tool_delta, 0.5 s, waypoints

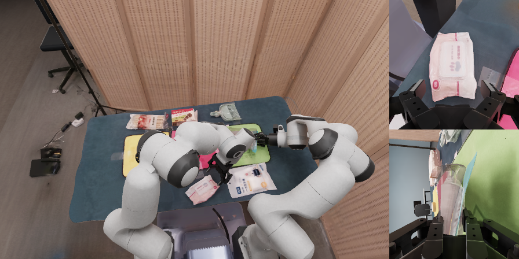R 326 1125 695, -92 34 22, 33 94 -8, 22. L 87 1102 445, -47 82 -33, -58 0 82, 85. Camera 1182, -1 82 57, 100 1 0

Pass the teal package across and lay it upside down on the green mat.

R501511490500500500525 L496499529500500500499
